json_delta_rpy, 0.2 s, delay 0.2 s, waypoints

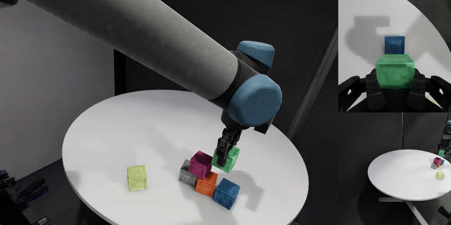R 598 -344 154, 0 0 -100, -100 0 0, 47. Camera 115 -449 515, 75 47 -47, 58 -81 10

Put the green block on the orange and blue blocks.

{"arm": {"position": {"x": -0.6, "y": -1.9, "z": -35.2}, "rotation": {"roll": 0.0, "pitch": -0.1, "yaw": -0.5}, "grip": 0.08}}
